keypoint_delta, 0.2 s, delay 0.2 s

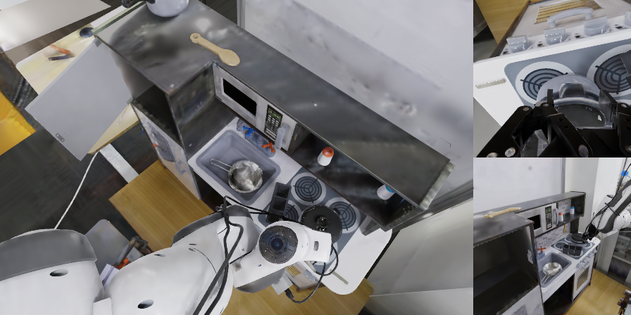R 178 877 179, 31 92 22, -56 0 83, 60. Camera 952, 0 89 45, 100 0 0

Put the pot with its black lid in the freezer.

R497502499502500496497500504
